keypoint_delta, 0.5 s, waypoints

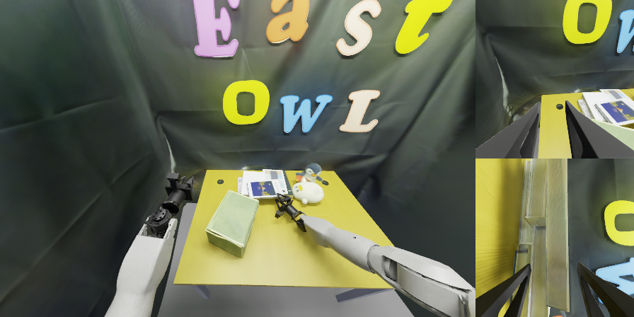R 270 762 549, -53 2 84, -1 -100 2, 66. L -226 450 424, 11 8 99, 99 0 -11, 35. Base. Camera 846, 0 61 79, 100 0 0

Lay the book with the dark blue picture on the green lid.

R495498508498439501500554498 L500500500504500500495500501 B500500500
